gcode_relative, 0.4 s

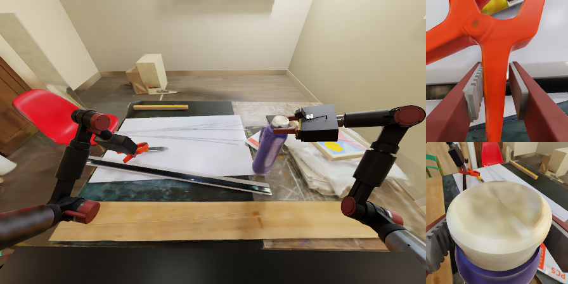R 517 -235 317, 38 82 -43, 91 -42 -1, 65. L 555 414 84, 23 -7 -97, -21 -98 2, 21. Base. Head 0 47. Camera 109 0 659, 68 1 -73, 1 -100 0

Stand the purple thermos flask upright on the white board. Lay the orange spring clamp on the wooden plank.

T1 G91 G1 X6.7 Y21.9 Z-0.3 A-0.1 B0.1 C-1.2 S24.5
T2 G91 G1 X-22.4 Y6.5 Z-0.9 A-0.5 B-0.6 C-3.1 S0.0
